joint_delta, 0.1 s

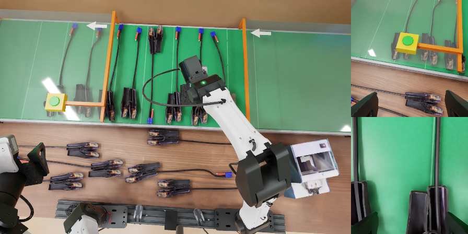R joints 25 118 95 -51 8 23, 419 -74 91, 28 -1 -96, 2 -100 1, 62. L joints 53 46 60 -61 30 30, 194 365 283, 75 16 -64, 19 -98 -1, 64. Camera 145 3 858, 25 -1 -97, 3 -100 2

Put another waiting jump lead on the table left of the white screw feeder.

R492477485509498486501 L500500500500500500501
